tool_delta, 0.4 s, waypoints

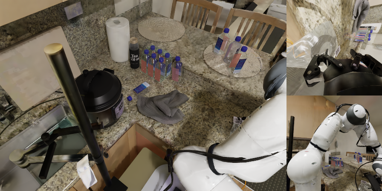R 531 834 514, -47 62 62, -40 -78 48, 88. Camera 890, 0 75 66, 100 0 0

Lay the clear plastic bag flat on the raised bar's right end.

R506477495503505500500
